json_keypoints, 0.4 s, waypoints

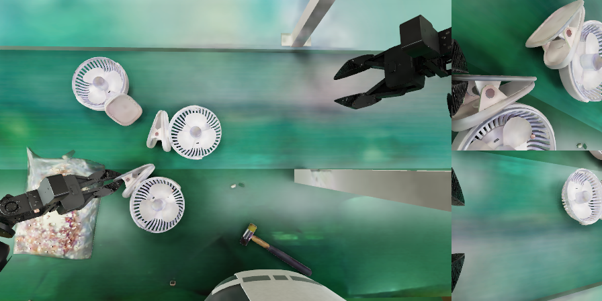R 465 -195 194, -3 55 -84, 100 -4 -6, 51. L 250 367 48, 25 -63 -74, -91 -42 5, 8. Camera 278 92 782, 7 -3 -100, 0 -100 3
{"right": {"points": [468.3, -260.1, 294.6, 429.2, -193.3, 196.2, 500.3, -195.8, 192.0]}, "left": {"points": [219.7, 442.2, 135.8, 237.1, 360.8, 48.3, 262.0, 372.3, 46.9]}}

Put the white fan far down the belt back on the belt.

{"right": {"points": [468.4, -260.2, 294.6, 428.7, -193.4, 196.2, 500.8, -195.9, 192.0]}, "left": {"points": [218.7, 443.7, 134.6, 226.5, 358.2, 47.3, 270.5, 378.5, 44.8]}}
